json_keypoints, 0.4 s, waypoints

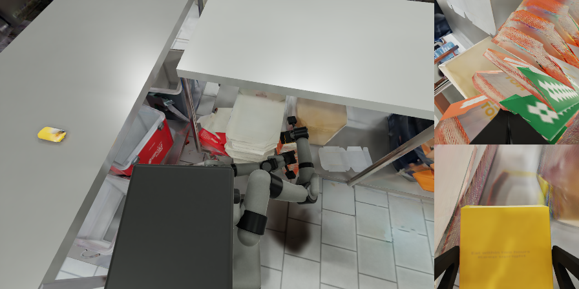R 489 -419 311, 42 8 -90, 18 -98 0, 87. L 369 -429 315, 49 -66 -56, 10 69 -72, 0. Camera -170 -43 1449, 47 3 -88, 3 -100 -2
{"right": {"points": [438.7, -428.2, 419.6, 479.5, -366.4, 311.0, 498.8, -471.8, 311.1]}, "left": {"points": [310.3, -349.0, 382.4, 370.4, -421.7, 307.6, 368.4, -435.4, 322.0]}}

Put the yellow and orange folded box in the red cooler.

{"right": {"points": [438.3, -428.0, 455.7, 480.7, -368.3, 347.8, 499.1, -468.5, 347.7]}, "left": {"points": [309.5, -348.0, 381.5, 368.4, -420.5, 305.5, 366.6, -434.3, 319.9]}}
